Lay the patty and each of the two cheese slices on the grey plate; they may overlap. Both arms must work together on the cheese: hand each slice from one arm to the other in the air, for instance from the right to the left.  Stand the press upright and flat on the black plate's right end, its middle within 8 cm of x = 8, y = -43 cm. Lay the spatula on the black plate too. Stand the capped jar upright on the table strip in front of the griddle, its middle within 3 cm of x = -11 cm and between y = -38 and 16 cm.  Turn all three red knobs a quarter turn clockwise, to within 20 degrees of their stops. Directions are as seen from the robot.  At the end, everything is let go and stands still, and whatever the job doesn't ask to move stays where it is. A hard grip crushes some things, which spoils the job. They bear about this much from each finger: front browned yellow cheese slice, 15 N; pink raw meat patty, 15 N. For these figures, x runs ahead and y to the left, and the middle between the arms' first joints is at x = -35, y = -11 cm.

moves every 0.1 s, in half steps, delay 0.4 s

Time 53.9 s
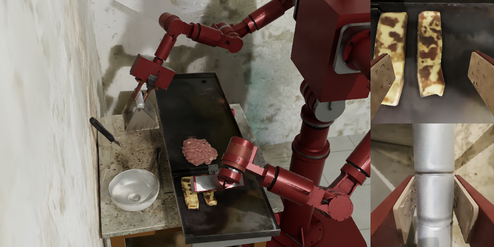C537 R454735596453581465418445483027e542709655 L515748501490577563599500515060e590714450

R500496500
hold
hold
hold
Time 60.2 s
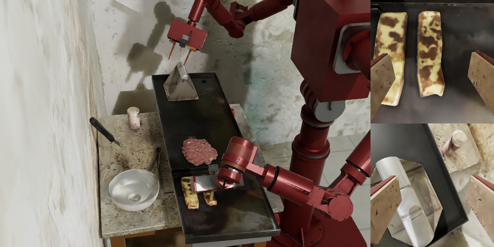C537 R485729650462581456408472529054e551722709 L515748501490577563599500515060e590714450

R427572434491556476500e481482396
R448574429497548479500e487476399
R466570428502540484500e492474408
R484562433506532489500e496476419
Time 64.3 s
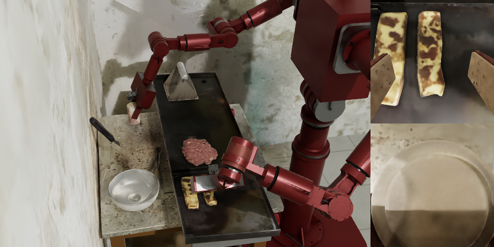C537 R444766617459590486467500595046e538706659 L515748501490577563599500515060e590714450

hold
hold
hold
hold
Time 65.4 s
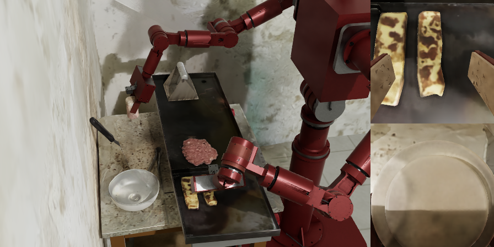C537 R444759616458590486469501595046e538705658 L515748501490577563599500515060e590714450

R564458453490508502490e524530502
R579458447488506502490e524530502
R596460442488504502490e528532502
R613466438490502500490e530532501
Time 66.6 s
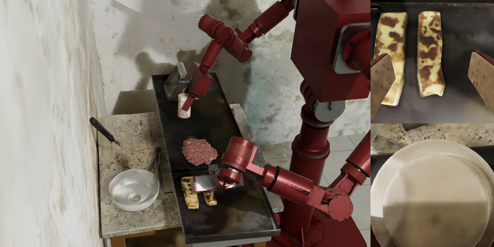C537 R498738588454584472479521596046e553722659 L515748501490577563599500515060e590714450

R622506511499490496490e524518504
R603506516498492498490e520514503
R583504515498494498490e517512505
R559504513e512508502
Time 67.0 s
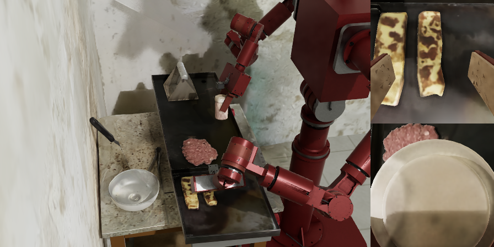C537 R531737585459584465474527593046e560727660 L515748501490577563599500515060e590714450

R533504507e506504503
R514502504e502502502
hold
hold
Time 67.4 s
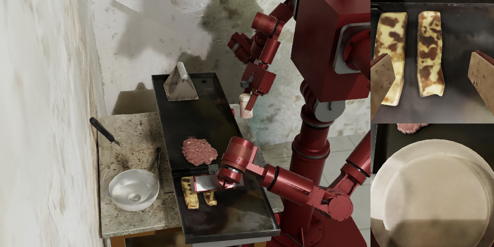C537 R551738588463585462470528591046e564730661 L515748501490577563599500515060e590714450

hold
hold
R499536504510500500490e509508509
R497612518532500505490e531526525
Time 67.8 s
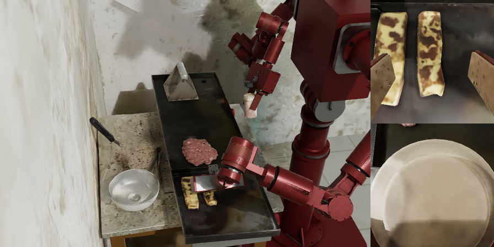C537 R553738589463585462470528591046e565731661 L515748501490577563599500515060e590714450

R498666540549498512490e547536536
R504638543541496510490e542528531
R503560521519496505490e518512513
R499510504
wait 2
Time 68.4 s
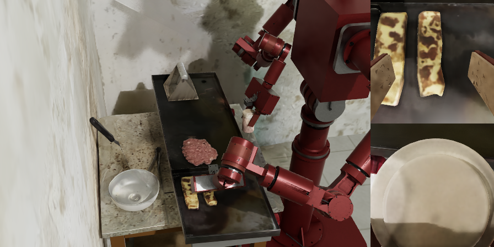C537 R554762594460590482468505595046e570735665 L515748501490577563599500515060e590714450

hold
R500512500
R500524500
R502530500
R502528500e534514513
R500518500e537514508
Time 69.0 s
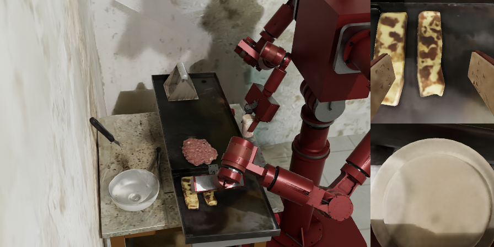C537 R554767596459590486467499594046e573737667 L515748501490577563599500515060e590714450

R500512502
R500506500498500498514
R500502500500500500513
hold
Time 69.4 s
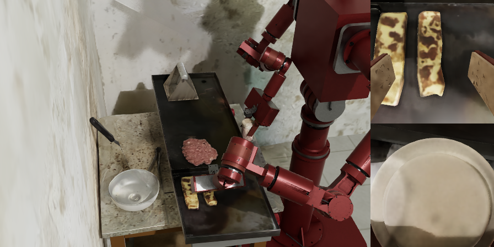C537 R554772595459590486467499594046e576738669 L515748501490577563599500515060e590714450

hold
hold
hold
R500488500
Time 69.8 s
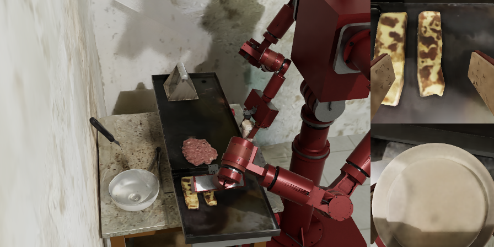C537 R554773595459590486467500594059e578739669 L515748501490577563599500515060e590714450

R500476500
R500470500e514500486
R500470500e517500484
R502474500
R500472500
R500482500
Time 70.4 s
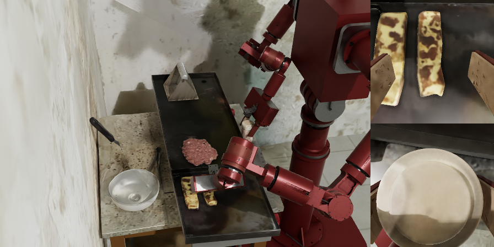C537 R554771596459590487467499595059e578739669 L515748501490577563599500515060e590714450

R500482498
R500474500
R500470500
R500472500
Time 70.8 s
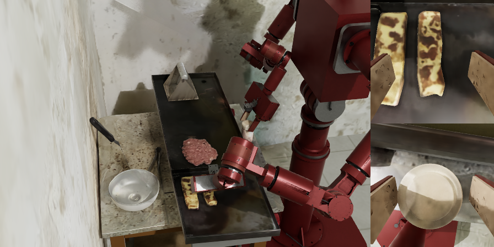C537 R554765596459590487467499595059e579738665 L515748501490577563599500515060e590714450

R500472498
R500472498
R500482500
R500494500
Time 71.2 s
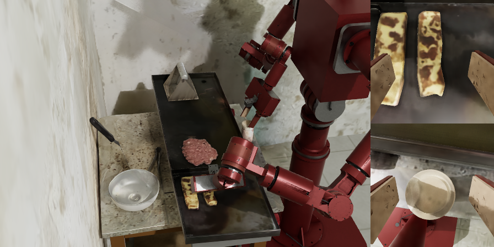C537 R554760596458590487468499595059e578737662 L515748501490577563599500515060e590714450

hold
hold
hold
L497500504500498498500e498498502
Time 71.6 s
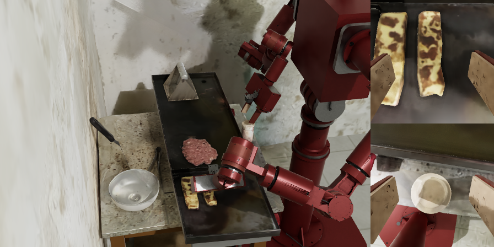C537 R554755596458590487468499595059e576736660 L515748501490577563599500515060e590714450

L492498515499496494500e487492504
L481496531498492490500e472484508
L471494544498488486500e462476512
L464494553497484481500e453468517
L459492556495480479500e444460522
L455490558491476478500e441454525
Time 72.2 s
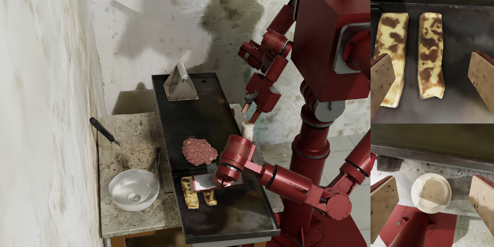C537 R554755596458590487467499595059e576736659 L514748503491578563598497518060e588712451

L451490557489472478500e439446527
L447490553487468480500e439440529
L445490542485464481500e443436532
L443488532484464485500e446434534
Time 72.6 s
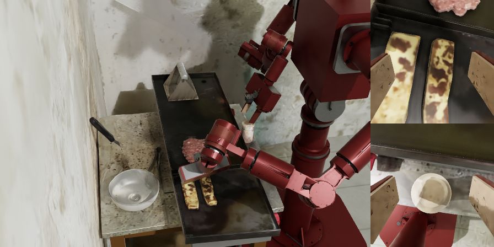C537 R554755596458590487467499595059e576736659 L507747514494581559593483533060e578705455

L442486523484462487500e452434535
L443484516485462492500e458436534
L446482506486464496500e467440529
L451482501488468498500e473448528
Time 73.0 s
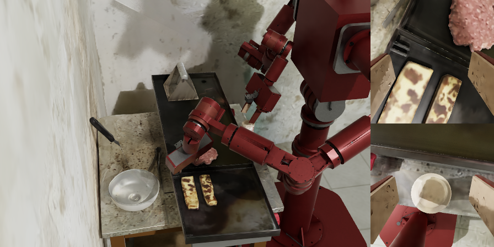C537 R554755596458590487467499595059e576736659 L496746524494587549578474557060e566693461

L458482498490472498500e478456525
L468484497492480501500e485466520
L480490497496488501500e492480511
L492496499e497492504
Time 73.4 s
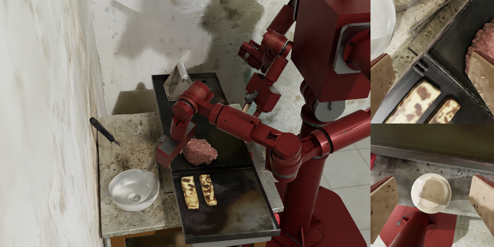C537 R554755596458590487467499595059e576736659 L484743526487592537556476579060e558681467

hold
hold
hold
hold
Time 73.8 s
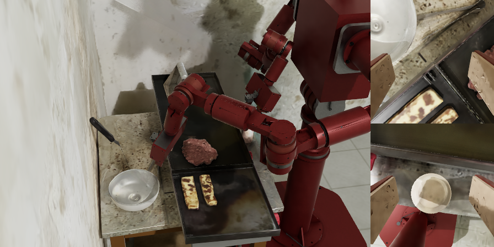C537 R554755596458590487467499595059e576736659 L479740526483594531546480587060e555674471

L498500502e500498502
L493502505498498502500e497496506
L486506510495494503500e494494511
L479508515495490505500e493490517
L473508520495486507500e491486521
L468510523495484509500e490482527
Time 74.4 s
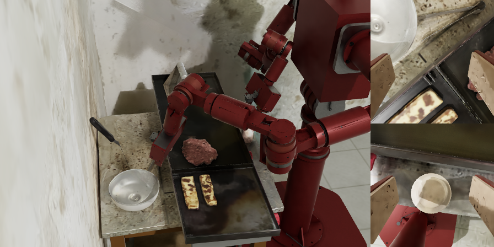C537 R554755596458590487467499595059e576736659 L478740526483594530545480587060e554674471

L464510527494482513500e489480533
L459508530494482515500e488480537
L457508532493482517500e487478545
L454506535495482519500e488476549
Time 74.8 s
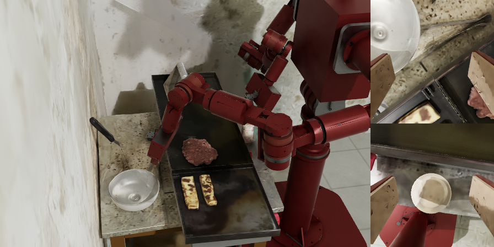C537 R554755596458590487467499595059e576736659 L474742530476594525537485592060e553672475

L452502535497484520500e488474551
L452500535499484522500e490474553
L452498535501484522500e492474551
L456496538503488523500e494476554
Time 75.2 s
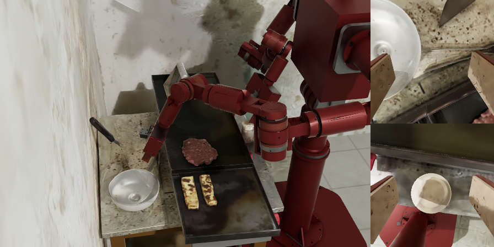C537 R554755596458590487467499595059e576736659 L465745536462591516524492597060e550667483

L458494538505492523500e496476552
L460492534507494521500e498476552
L465490533509496520500e500478551
L469488532509498518500e502480551
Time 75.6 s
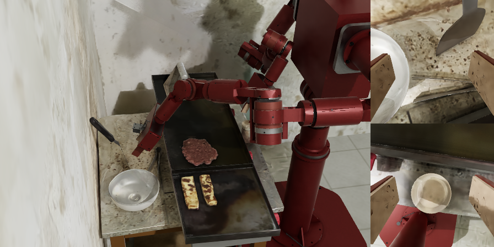C537 R554755596458590487467499595059e576736659 L456745542449585511513495599060e548663493

L473486528508500515500e504482551
L476486525508500513500e505484549
L479488519509502509500e505486545
L483488516507502507500e508488542
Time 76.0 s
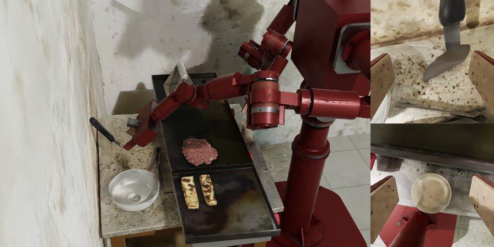C537 R554755596458590487467499595059e576736659 L447744550434574513507489599060e548658505

L488488510507502505500e506488539
L489486506506502503500e507488535
L490484502506500501500e508490529
L494488501e506492527
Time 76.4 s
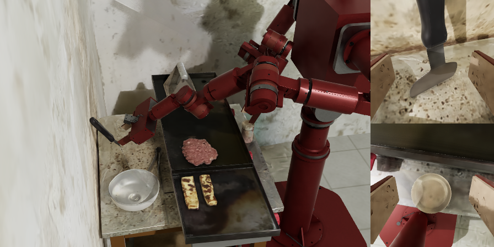C537 R554755596458590487467499595059e576736659 L443742555429568517508483598060e549655515

L496492497509496497500e509490536
L498492498509498497500e508486538
L498492500509498497500e507486533
L500492502507498497500e506486529
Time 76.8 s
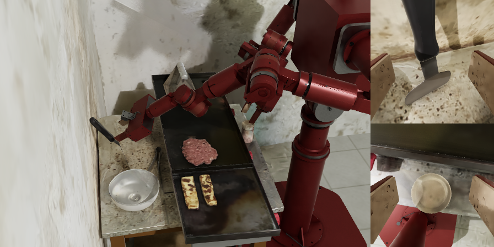C537 R554755596458590487467499595059e576736659 L440739556427566521510481598060e550653521

L500494502507498497500e505486523
Le503488519
Le505488523
Le504488525
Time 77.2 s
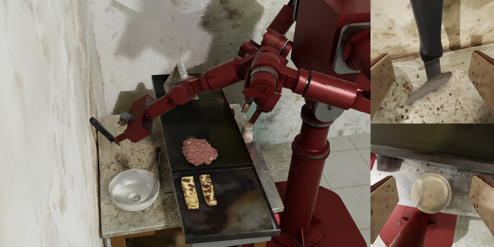C537 R554755596458590487467499595059e576736659 L440739555429566522509478597060e551653524

Le504488525
Le504488525
L490502502501498506500
L481506503502498512500
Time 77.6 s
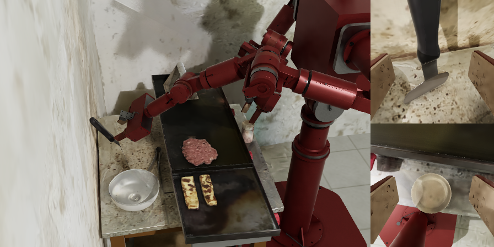C537 R554755596458590487467499595059e576736659 L440738555429567523509476597060e551653524

L481510503500498512500
L484510502500498510500
L485506504502498510500
L488506502503498509500
L490506502501500506500
L490506502501500506492
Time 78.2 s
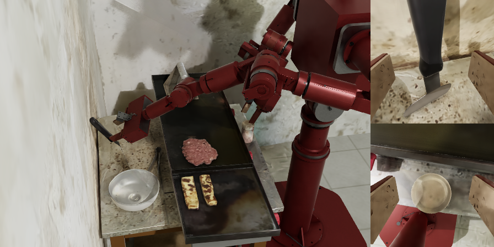C537 R554755596458590487467499595059e576736659 L436738555424561522509476597060e551658526

L490506500501498506492
L492504501501498506500
L493504503
L493504503501500504500
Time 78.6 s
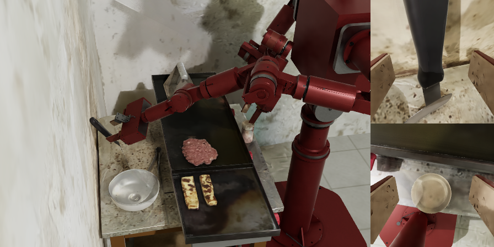C537 R554755596458590487467499595059e576736659 L433739555420556522509475596060e552662527

L494504501
L494504499501498504500
L494502499
L494502501499500504500
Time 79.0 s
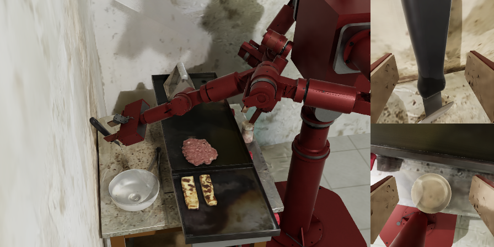C537 R554755596458590487467499595059e576736659 L431740556417552522510475596054e553668528

L496502501
L498504502500500502500
L496502501501500504500
L496504499
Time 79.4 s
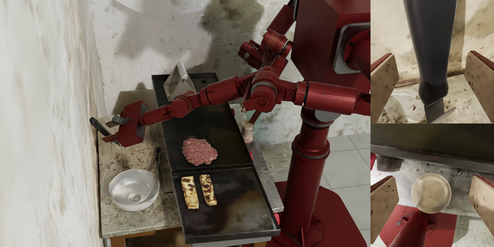C537 R554755596458590487467499595059e576736659 L430740556416549521509475596054e554672529

L496504499
L496502501500498502500
L496504499
L496504499502500502500
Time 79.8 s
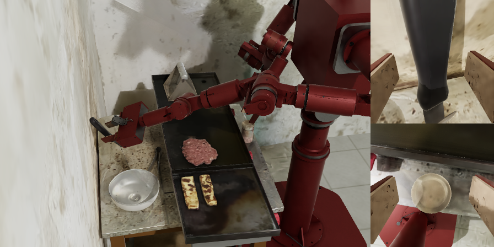C537 R554755596458590487467499595059e576736659 L429740556415547522510475596054e554676529

L498504502501500504500e503516494
L496504499e501514494
L498502502496502501460
L498500502500500500460
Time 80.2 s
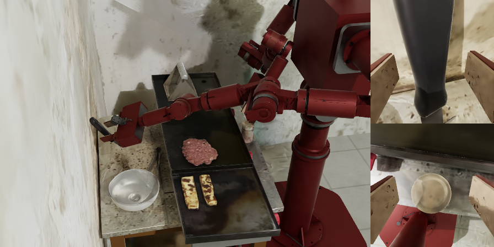C537 R554755596458590487467499595059e576736659 L428740556414546521510475596054e556681529

L498504500500500500471
L498502500500500500470
L498500500500500500470
hold
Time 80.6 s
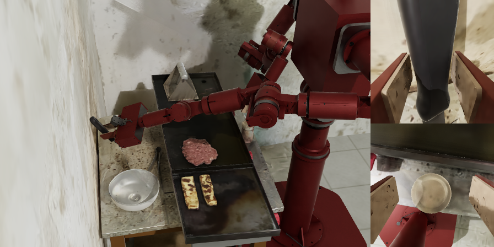C537 R554755596458590487467499595059e576736659 L427741556413544521511475596031e556683528

hold
hold
hold
hold
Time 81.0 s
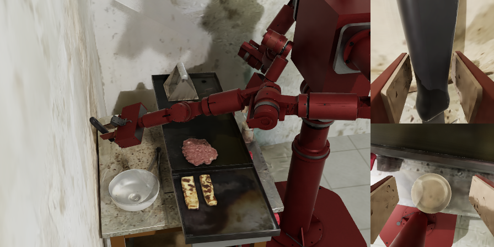C537 R554755596458590487467499595059e576736659 L427741556413544521510475596031e556684528

hold
L502488498
L506478499
L504464499500500498490
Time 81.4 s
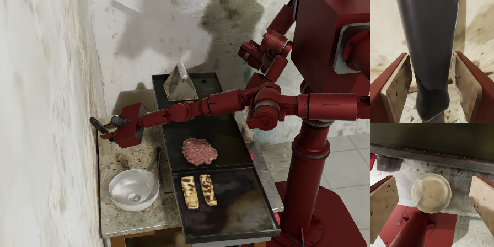C537 R554755596458590487467499595059e576736659 L427741556413544521511475596031e556683528

L505466505
L502464502
L504466501502502498490
L506468501
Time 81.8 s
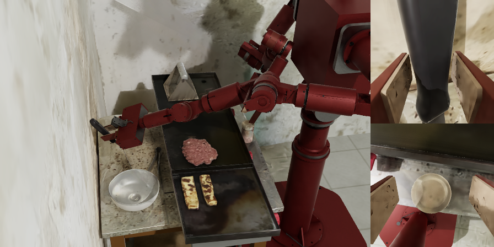C537 R554755596458590487467499595059e576736659 L429740555413546520509475596031e555675531

L502476500
L504478501500502498490
L510476500501502494490
L510468500503502494490e500454498
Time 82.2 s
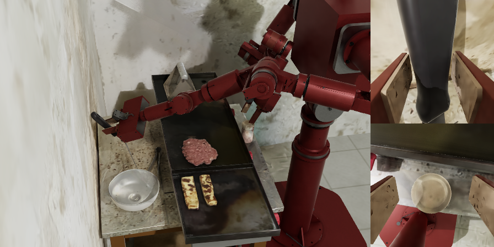C537 R554755596458590487467499595059e576736659 L430734555415547522510473596031e553664531

L510470502503502496490e501456496
L512472502497506495490
L512470500503502494490
L507476497503502496490
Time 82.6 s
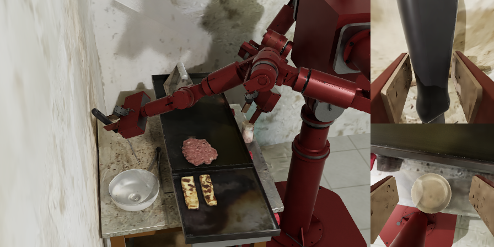C537 R554755596458590487467499595059e576736659 L432729555416549523510471595031e553656529

L514482500503504492490
L523486497504504488490e496460459
L523482495504504486490
L523484497504504486490
